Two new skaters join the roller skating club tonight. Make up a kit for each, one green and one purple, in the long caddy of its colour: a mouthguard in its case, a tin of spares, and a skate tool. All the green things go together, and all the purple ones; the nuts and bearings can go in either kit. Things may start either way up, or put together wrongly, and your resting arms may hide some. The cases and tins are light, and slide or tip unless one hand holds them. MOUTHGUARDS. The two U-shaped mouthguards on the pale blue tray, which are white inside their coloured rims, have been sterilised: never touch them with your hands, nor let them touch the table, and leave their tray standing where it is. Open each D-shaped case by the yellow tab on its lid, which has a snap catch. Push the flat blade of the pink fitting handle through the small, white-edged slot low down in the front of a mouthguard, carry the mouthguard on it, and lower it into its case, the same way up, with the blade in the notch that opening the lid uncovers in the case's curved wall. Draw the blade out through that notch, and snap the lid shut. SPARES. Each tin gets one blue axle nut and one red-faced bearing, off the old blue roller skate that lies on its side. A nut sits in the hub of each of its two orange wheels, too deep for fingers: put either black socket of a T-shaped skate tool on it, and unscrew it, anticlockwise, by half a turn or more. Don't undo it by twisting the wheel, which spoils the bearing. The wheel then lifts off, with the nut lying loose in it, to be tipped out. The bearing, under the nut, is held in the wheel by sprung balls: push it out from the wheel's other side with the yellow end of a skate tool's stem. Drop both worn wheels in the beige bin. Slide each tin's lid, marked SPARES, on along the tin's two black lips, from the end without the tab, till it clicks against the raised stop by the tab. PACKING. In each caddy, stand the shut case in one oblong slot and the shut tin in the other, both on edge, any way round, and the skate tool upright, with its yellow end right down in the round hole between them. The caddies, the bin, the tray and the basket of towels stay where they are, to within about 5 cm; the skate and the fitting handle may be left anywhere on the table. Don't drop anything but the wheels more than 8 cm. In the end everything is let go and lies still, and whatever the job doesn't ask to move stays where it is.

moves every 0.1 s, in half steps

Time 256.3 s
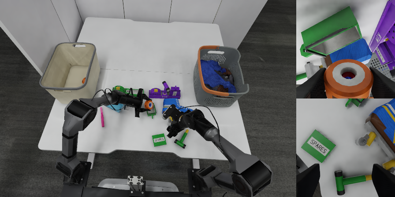C559 R535704331485596525558488580071 L505724372578561514512464593054

R541552489523406436469 L484538533517504511490
R539552491519406436469 L493518519511502507490
R537550491515404437483 L497510510506502504490
R535552491509404437500 L499506508
R535552489505404437500 L498508506
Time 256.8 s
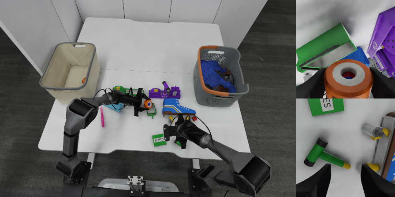C559 R544715327508595531486470594041 L504727375577562516514460591054

R533552489501404438500 L496508506
R533552489497402440500 L496506506
R531552490493402438500 L498504504
R523544492492416448500
R518536495493430456500
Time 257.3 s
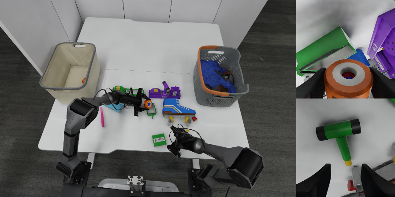C559 R552725324524590537424494565041 L504728375576563516515459590054

R508520499498458474500
R502510502499478488500
R498504502500490496500
R496504502
R496504502
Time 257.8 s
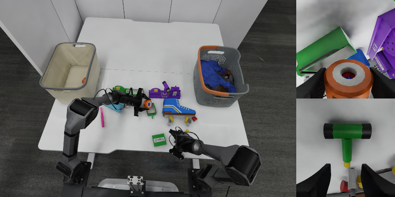C559 R553727324526588539416500554041 L504728375576563516515459590054

R498504502
hold
hold
hold
hold
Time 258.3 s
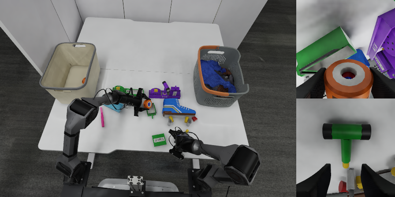C559 R552727324525588539415501553041 L504728375576563516515459590054

hold
R502514504
R505528508
R507548512
R511558517502504502500
R509552515
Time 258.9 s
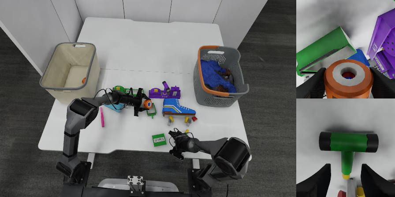C559 R554735326526588539414502552041 L504728375576563516515459590054

R505540512
R503526510
R502518506
R502510504
R504504502
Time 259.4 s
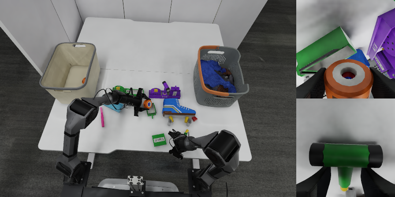C559 R554740327525588540414501552041 L504728375576563516515459590054

R504502502502504500467
R504500502502504500467
R504500502500502500482
R506500500500502500491
R506500500500502500491
R504500500500502500491
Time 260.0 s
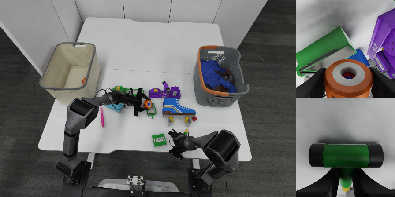C559 R554740327525588540415500552018 L504728375576563516515459590054

R504500500
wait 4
R502488500 L500498504512510503490
R502474500 L502498506523520506490
R498458498507516516490 L505496510541534509490
R496446500515532533490 L507494510555544512490
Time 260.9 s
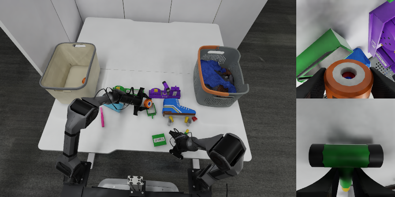C559 R554737326522589540417496556018 L505727377576563516526448581054

R490444505522552556490 L509492507561552513490
R486446505526564572490 L511490507563554515490
R477444510529572586490 L512492505565556515490
R471438516529574590490 L512494503565556515490
R466430527525574594490 L514496499565556515490
